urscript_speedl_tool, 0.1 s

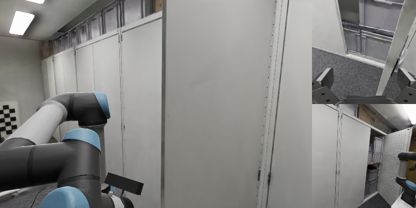R -44 382 426, 35 62 70, 89 0 -45, 85. Camera 728, 0 14 99, 100 0 0

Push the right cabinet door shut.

speedl(in_tool([0.052, 0.033, 0.065, 0.00, 0.00, 0.00]), a=5)
rq_move(0)
